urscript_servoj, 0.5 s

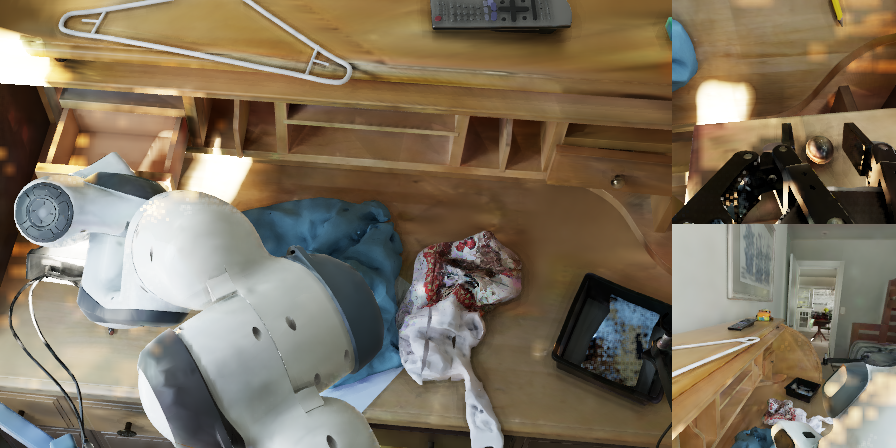R joints 40 21 7 -114 -58 158 89, 496 514 196, 55 18 -82, -18 98 10, 38. Camera -188 -26 1352, 54 14 -83, 26 -97 0
servoj([0.7043, 0.3653, 0.1163, -1.9826, -1.0120, 2.7641, 1.5451])
rq_move(138)

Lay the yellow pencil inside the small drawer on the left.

servoj([0.7407, 0.2716, 0.1303, -2.0862, -1.0144, 2.7391, 1.5713])
rq_move(124)
